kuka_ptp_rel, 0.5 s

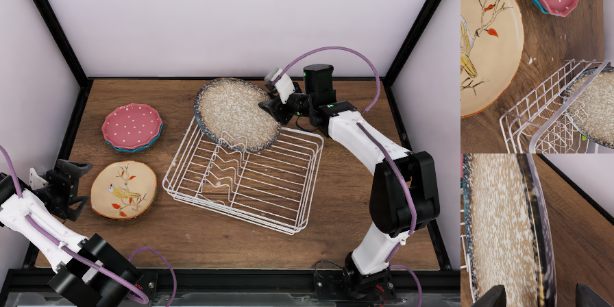R joints 17 98 75 -10 -29 -26, 448 -86 229, 56 67 -49, 80 -58 12, 35. L joints 55 59 51 -73 51 -14, 201 366 208, 70 -35 -63, 57 -26 78, 87. Camera -178 7 935, 54 1 -84, 0 -100 -1

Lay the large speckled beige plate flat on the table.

R: PTP_REL {A1 0.02, A2 0.19, A3 0.21, A4 0.13, A5 -0.05, A6 0.13}
R: GRIP(31.1)
L: GRIP(87.8)
